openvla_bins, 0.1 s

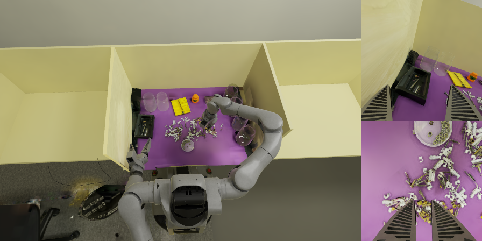R 179 44 1438, -5 42 90, -80 -56 22, 33. L -254 138 1272, -5 -64 77, 94 -29 -18, 119. Camera 1352, 0 -46 -89

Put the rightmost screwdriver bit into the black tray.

139 128 128 127 130 126 73 128 128 128 128 128 128 253
